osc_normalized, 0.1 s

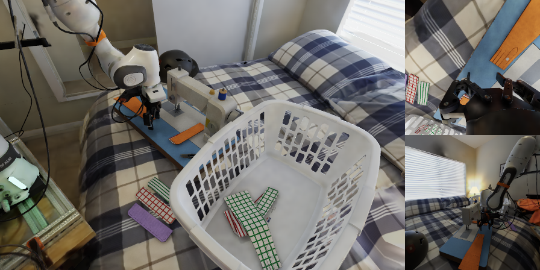R 510 -84 90, -4 2 -100, 87 49 -2, 74. Camera 91 -713 732, 55 45 -70, 65 -76 2

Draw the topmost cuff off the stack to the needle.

[0.004, -0.063, 0.005, 0.014, 0.003, 0.108, -0.73]
